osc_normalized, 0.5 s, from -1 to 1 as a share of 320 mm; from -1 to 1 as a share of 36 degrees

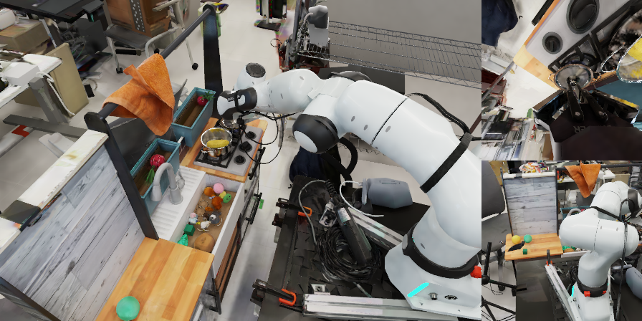R 694 -520 98, 38 -29 -88, 60 80 -1, 16. Camera 279 460 926, 25 -65 -72, -93 -36 0

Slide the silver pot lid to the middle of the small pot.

[0.022, 0.002, -0.014, 0.000, 0.000, 0.000, 1.00]
